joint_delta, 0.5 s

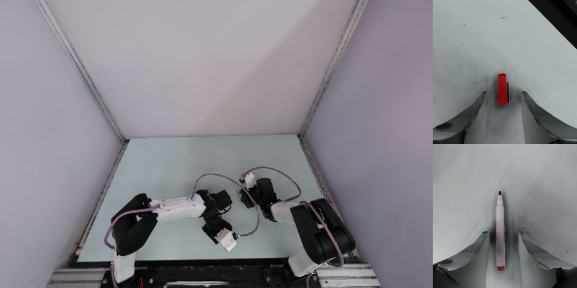R joints 15 93 29 24 -19 -14, 330 -169 19, 63 50 -60, 62 -78 -1, 34. L joints -58 115 76 -49 29 82, 156 -34 21, -39 -31 -87, -64 77 1, 35. Camera -86 -54 864, 68 2 -74, -1 -100 -3

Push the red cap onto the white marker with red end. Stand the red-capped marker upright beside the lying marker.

R505510498517504503501 L496510496516501487501
